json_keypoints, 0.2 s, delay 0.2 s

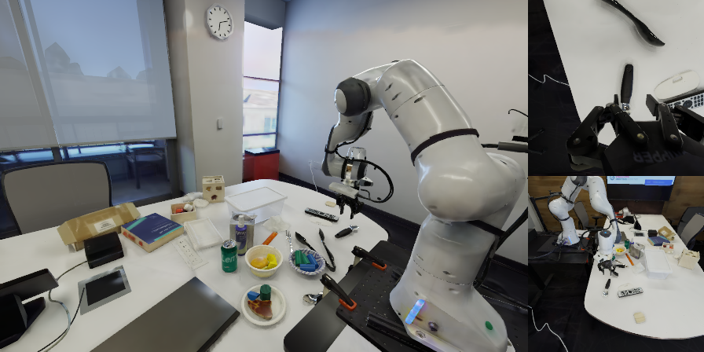R 393 -410 129, -2 -1 -100, 99 -10 -1, 54. Camera -1 556 657, 68 -65 -34, -68 -73 4
{"arm": {"points": [395.2, -408.3, 248.9, 356.6, -405.8, 129.5, 430.0, -413.3, 128.4]}}

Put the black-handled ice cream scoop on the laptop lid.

{"arm": {"points": [391.4, -438.8, 219.8, 353.9, -432.9, 100.1, 427.0, -445.1, 99.5]}}
